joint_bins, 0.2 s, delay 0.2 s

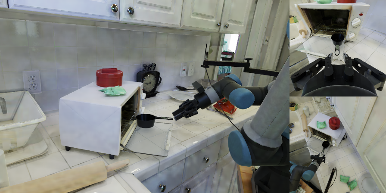R joints -241 -109 151 -137 -37 -84, 420 -69 92, 72 35 -60, 43 -90 -1, 38. Camera 242 752 440, 37 -88 -31, -91 -41 7

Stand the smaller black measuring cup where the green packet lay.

128 128 128 128 128 129 114
